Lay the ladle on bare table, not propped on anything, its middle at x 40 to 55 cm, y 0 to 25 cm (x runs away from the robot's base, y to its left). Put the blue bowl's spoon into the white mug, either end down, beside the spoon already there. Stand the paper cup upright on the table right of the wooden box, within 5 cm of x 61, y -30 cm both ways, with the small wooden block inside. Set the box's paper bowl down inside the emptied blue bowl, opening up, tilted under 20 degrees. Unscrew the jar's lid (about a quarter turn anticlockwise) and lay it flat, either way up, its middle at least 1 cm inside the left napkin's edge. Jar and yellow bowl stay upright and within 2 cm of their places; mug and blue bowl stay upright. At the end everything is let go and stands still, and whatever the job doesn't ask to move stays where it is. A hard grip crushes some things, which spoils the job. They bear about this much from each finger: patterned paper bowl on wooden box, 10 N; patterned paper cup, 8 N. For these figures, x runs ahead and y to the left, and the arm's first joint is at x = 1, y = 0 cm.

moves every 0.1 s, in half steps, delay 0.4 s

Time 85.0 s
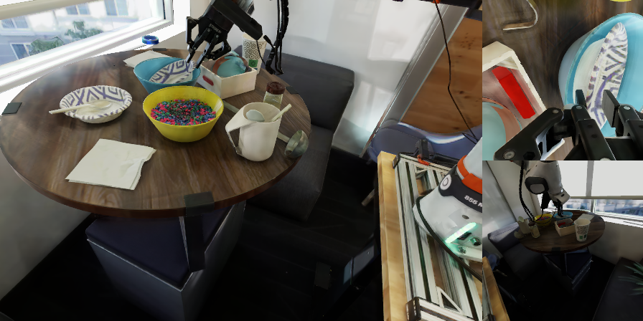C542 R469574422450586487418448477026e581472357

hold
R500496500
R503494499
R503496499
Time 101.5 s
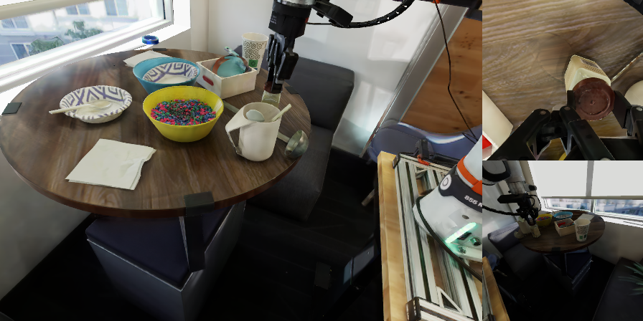C542 R522571389497600498518499402044e626456351

R513496499505496493490
R513476499505496493490
R511458498505498493490
R513430499505498493490
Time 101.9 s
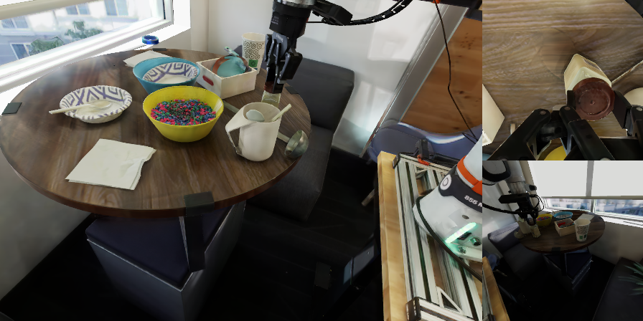C542 R522571389497600498529499404044e626456352

R509404504505498493490
R508402507506500496490
R507412509506500496490
R509436510508502497490
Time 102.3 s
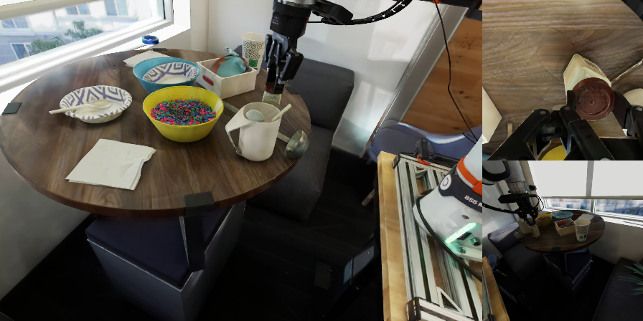C542 R522570388498600498530499405044e627456352

R511456511508502495490
R511468511508502495490
R511474511509504493490
R510474512509504493490
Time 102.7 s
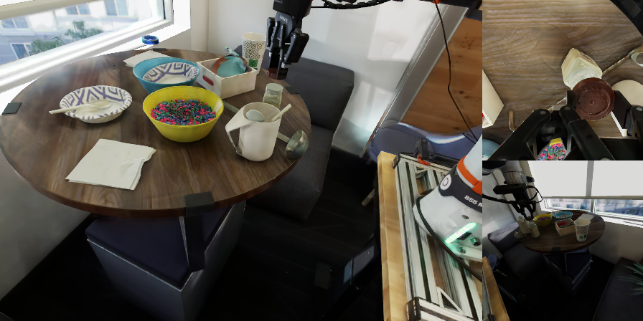C542 R522561388497600496531497405044e631456352

R510474512509504493490
R506476511508504497490
R505482508505502498490
R504490506
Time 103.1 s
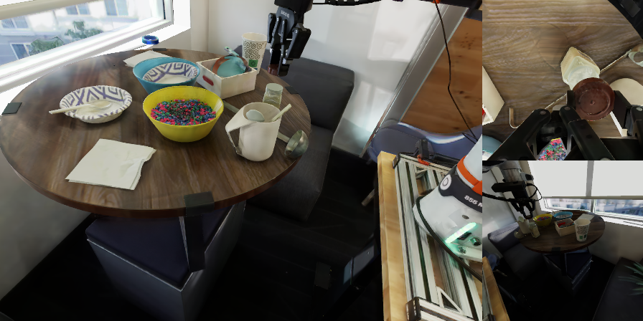C542 R522559388498600497532498405044e632456352

R505498504
hold
hold
hold
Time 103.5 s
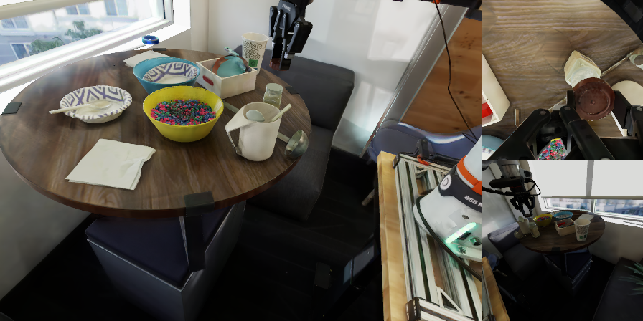C542 R523556389500600500531500405044e632456352

R499504497
R499504497
hold
hold
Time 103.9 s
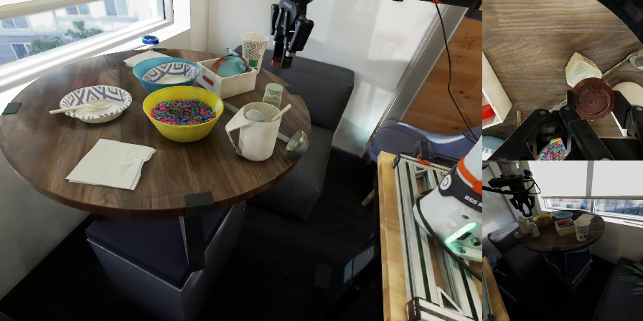C542 R523556389500600500530500405044e633456352

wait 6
R487498495
R475496488
R439494468499502502490
R405490451499504502490
R363496428497506501490
R335506416498508499490
R321522413500508500490
R314536414501508498490
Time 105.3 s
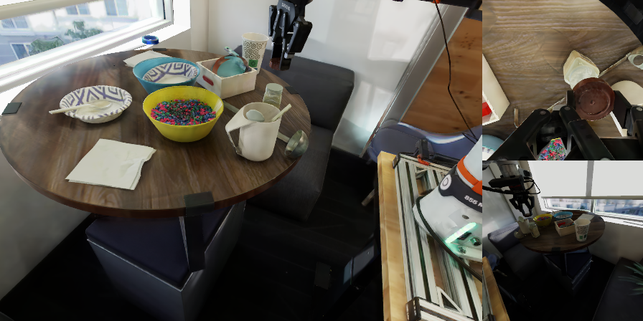C542 R521556387500600501531501405044e630456351

R313544418500508500490
R312548420500508500490
R312548422502508501490
R312546420502508501490
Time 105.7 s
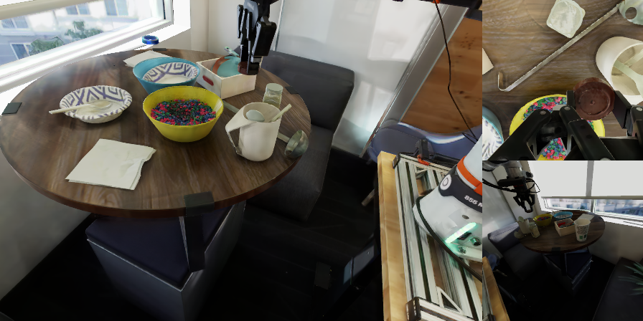C542 R502556374500600500529500404044e615457347

R317552418500506500490
R323558415498506499490
R335566422498506499490
R347572431498506499490
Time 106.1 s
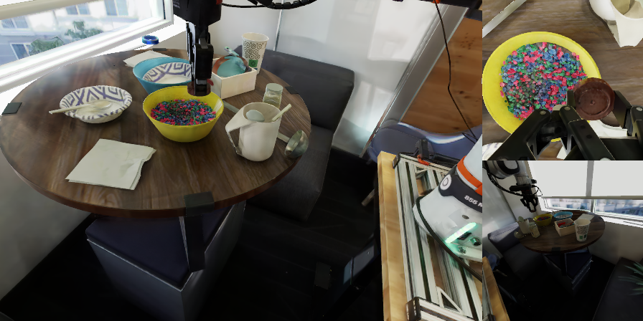C542 R479563361500600500526500403044e592464339

R372570447
R396564458
R425558473
R447552482
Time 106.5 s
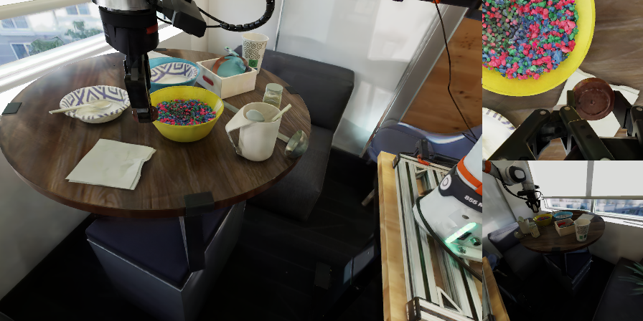C542 R457573349500600501524501403044e573477333

R466546487
R474540490
R476528489497504503490
R476518489496504505490
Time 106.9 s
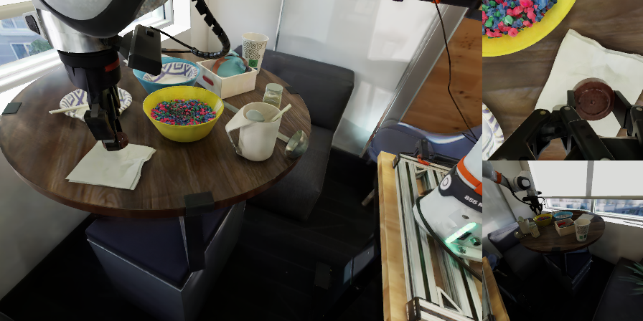C542 R445585343500600502523502403044e561491330

R475510488496502505490
R476506489495502507490
R476502491495502507490
R476498491495502507490
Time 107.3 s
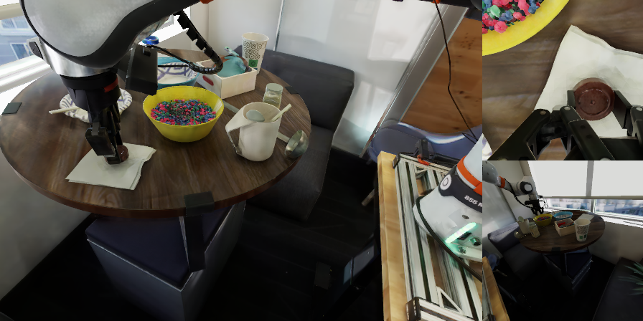C542 R444592343503600502523501403044e558496330

R476498491495502507490
R478496490495502507490
R478496490495502507490
R478498490496502505490
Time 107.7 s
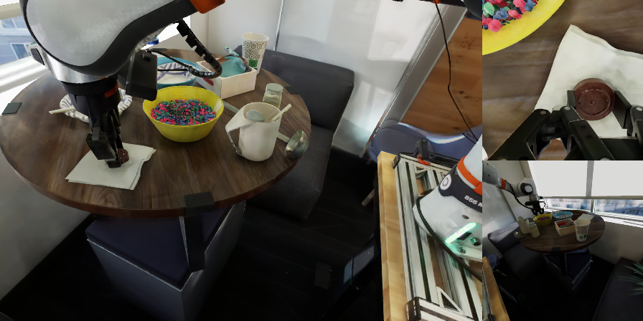C542 R444594343503600502522502403044e558497330

R481498493
R485498494
R490498498
R496498499
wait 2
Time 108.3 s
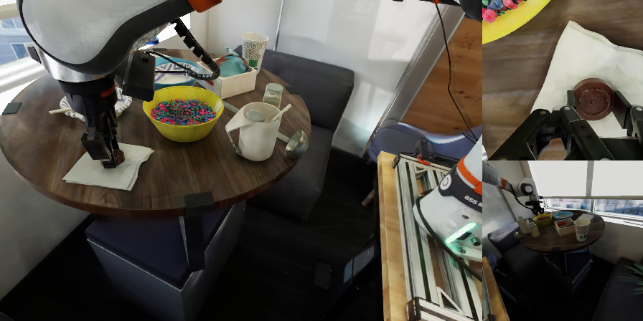C542 R442594342501600501522500402044e557497330

R504498500
R504500500
R504500500
R504500500e503494508
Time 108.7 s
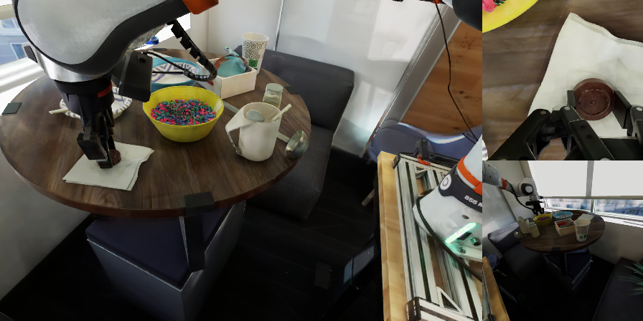C542 R440594342500600500522500402044e557499331

R504500500e503494508
R506498502
R506496507
R506496507
R507496505
R506496502
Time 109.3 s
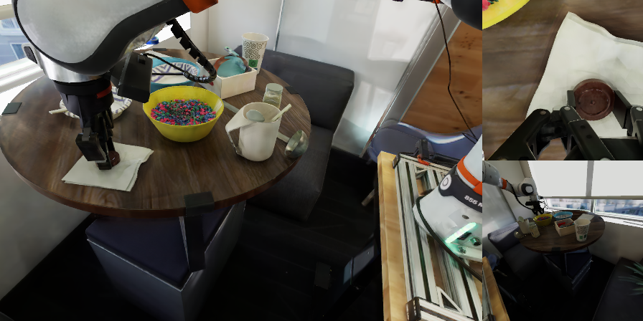C542 R440594341500600499521499402044e557499331

R506496502500500500519
R506496502500500500519
R506496500500500500519
R504498500500500500513
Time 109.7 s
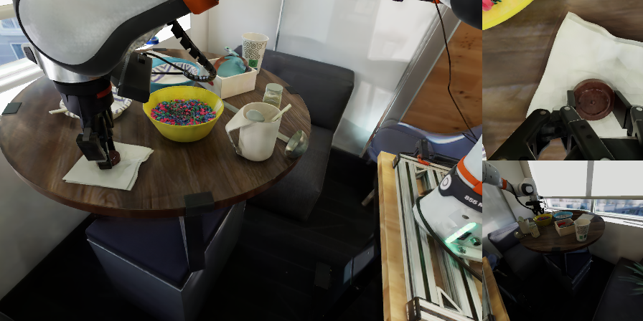C542 R440594342500600500521500402044e556499331

R505500498
R505500498
R505502498
hold
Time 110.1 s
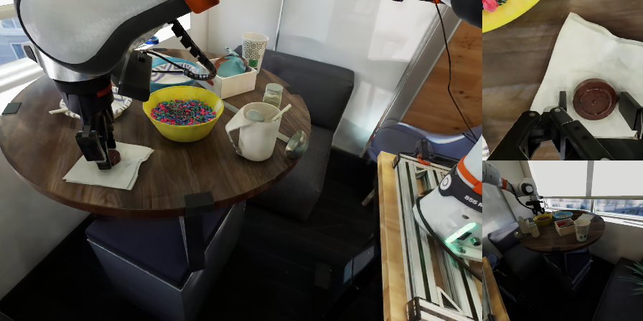C542 R440593342500600501521501402061e557498332

hold
hold
hold
hold
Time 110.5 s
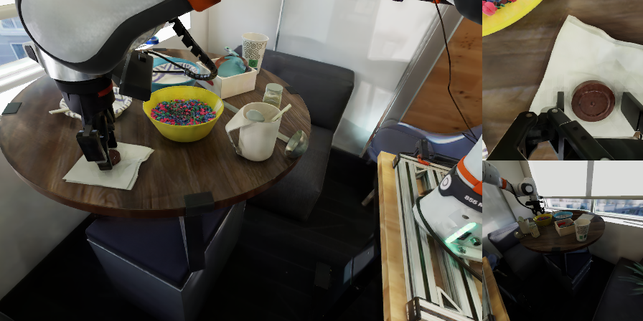C542 R441593342500600500521500402063e557498332

R496488500
R496476500
R500448500
R506426502
R523400500501500498525
R538384502499500497525
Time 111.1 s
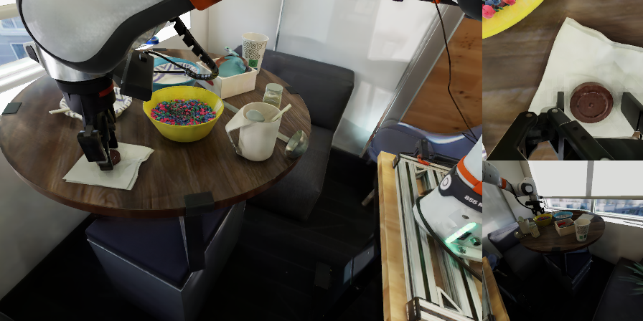C542 R441593342500600500521500402063e557497332

R544388502499500497523
R548400503501502496513
R542430503
R533454504
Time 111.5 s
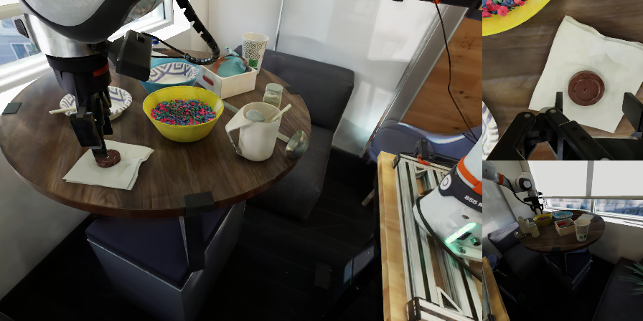C542 R441583341499600500522500402071e560493332

R522480504
R515496506
R509502505
R506504507
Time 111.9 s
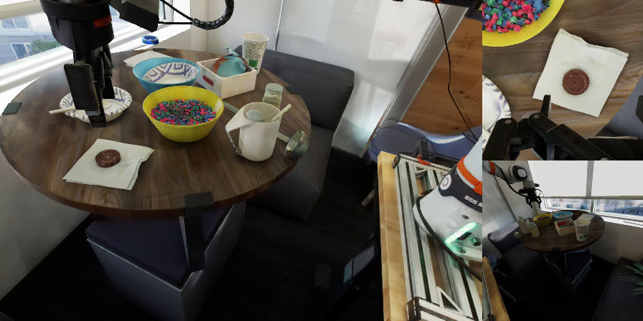C542 R446567341498600500522500402088e566485332

R504500506
R503500508
R502498505
hold
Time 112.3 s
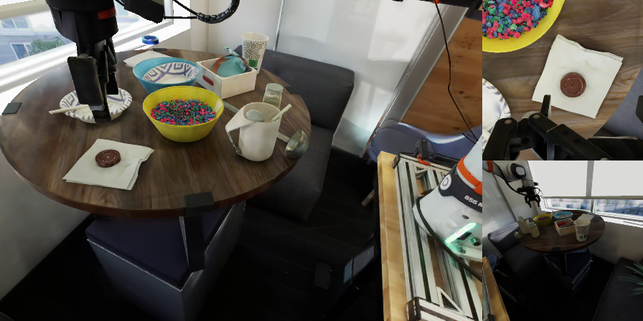C542 R448566341499600500522500402088e567483332

hold
hold
hold
R496500499
